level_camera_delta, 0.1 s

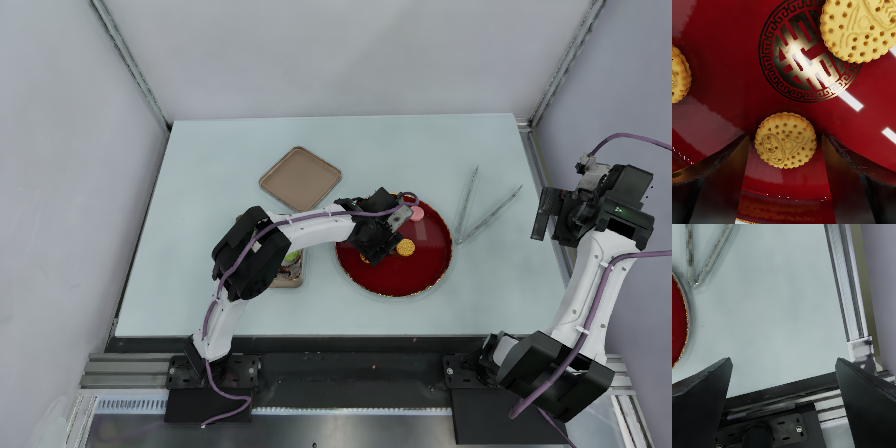R 427 738 397, 15 82 55, 96 0 -27, 85. L 59 945 473, 31 91 26, 63 1 -77, 59. Camera 967, -3 86 51, 100 3 0

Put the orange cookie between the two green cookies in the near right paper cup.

R500500500500500500500 L500500500500500500498
